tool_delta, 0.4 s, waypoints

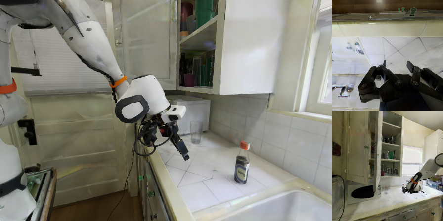R 69 284 509, 44 89 14, -28 -1 96, 75. Camera 390, 0 20 98, 100 0 0

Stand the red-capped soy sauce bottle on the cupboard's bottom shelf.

R367427557508466508501
